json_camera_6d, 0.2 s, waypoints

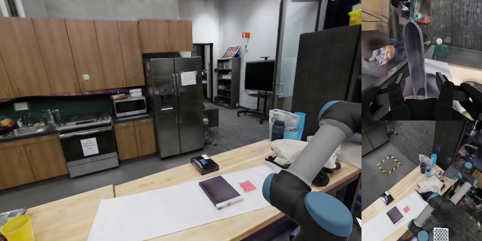R 1179 39 989, 23 89 40, -80 41 -44, 52. Camera 677, -6 -95 -30
{"arm": {"position": [1.179, 0.039, 0.989], "rotation": [0.556, 0.214, -0.803, -0.797, 0.408, -0.444], "gripper": 0.052}}

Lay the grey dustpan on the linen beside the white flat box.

{"arm": {"position": [1.180, 0.045, 0.992], "rotation": [0.556, 0.216, -0.802, -0.796, 0.414, -0.441], "gripper": 0.052}}
